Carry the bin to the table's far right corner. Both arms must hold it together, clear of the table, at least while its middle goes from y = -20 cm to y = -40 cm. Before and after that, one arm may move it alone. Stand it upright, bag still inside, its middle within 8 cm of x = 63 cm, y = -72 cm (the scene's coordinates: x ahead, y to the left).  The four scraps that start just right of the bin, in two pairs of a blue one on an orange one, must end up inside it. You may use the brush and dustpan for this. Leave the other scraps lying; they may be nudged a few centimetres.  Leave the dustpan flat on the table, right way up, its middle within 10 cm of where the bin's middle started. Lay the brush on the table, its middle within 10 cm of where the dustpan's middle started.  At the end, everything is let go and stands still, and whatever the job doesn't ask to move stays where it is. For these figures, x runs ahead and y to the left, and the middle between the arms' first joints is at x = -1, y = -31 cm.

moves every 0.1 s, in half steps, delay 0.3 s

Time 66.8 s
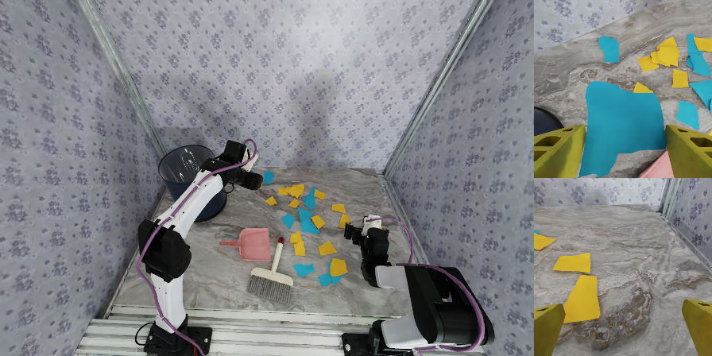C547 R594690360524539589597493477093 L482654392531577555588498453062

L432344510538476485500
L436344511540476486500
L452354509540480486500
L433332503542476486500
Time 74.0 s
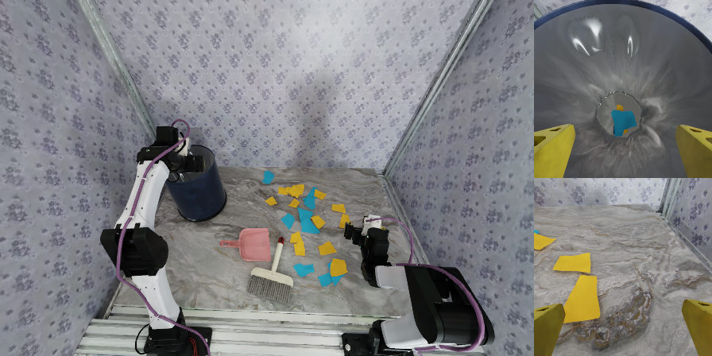C547 R594690360524539589597493477093 L422643399497577564600499506079

L527406480526508502500
L551400467524514501500
L573408458518518501500
L589432456510520501500
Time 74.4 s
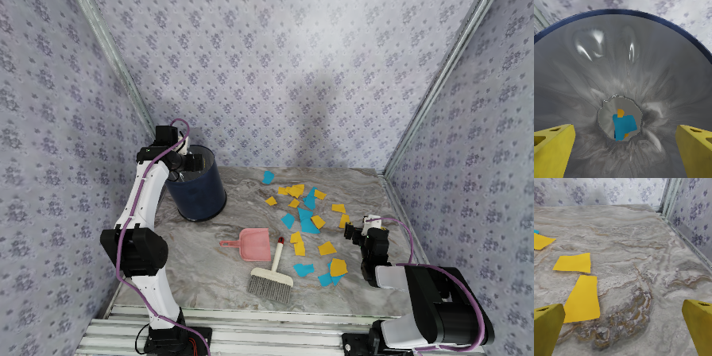C547 R594690360524539589597493477093 L422641400496575566600499507079

L596458463504524501500
L595472469504524501500
L595472473506524501500
L596470477508524499500
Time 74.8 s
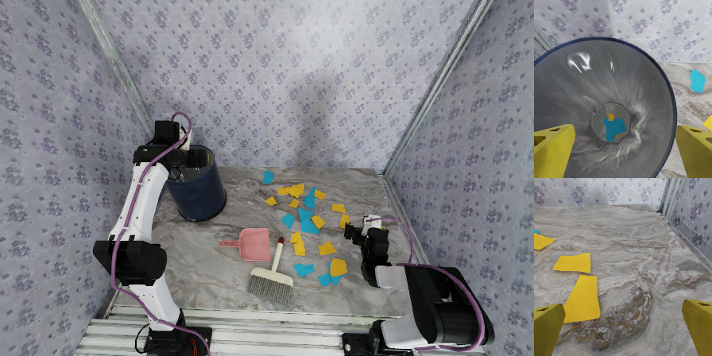C547 R594690360524539589597493477093 L431631396501569572600499499079

L598472480510524499500
L597472486510524497500
L596480492512526498500
L595490497514526498500
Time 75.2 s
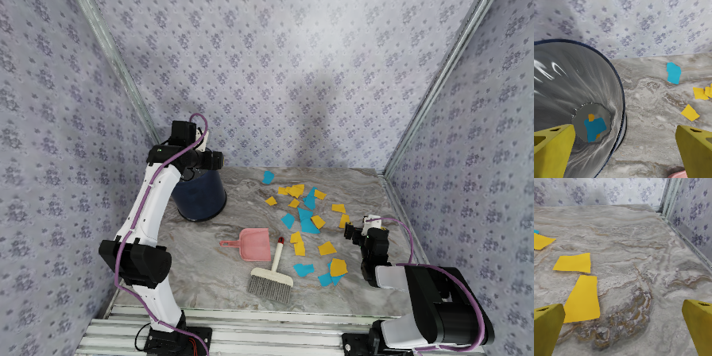C547 R594690360524539589597493477093 L446631394510570571599499487079

L596498506514526498500
L592516507512528500500
L589526513510532499500
L587542516506534501500
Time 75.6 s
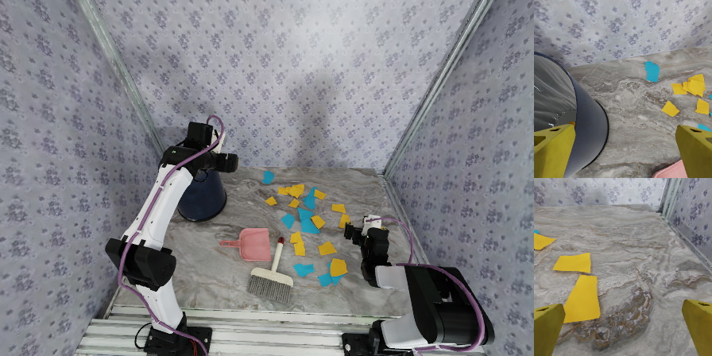C547 R594690360524539589597493477093 L460631392518569571597499476079

L582556518504536501500
L580574522500538502500
L578590521497538504500
L576592523497538504500
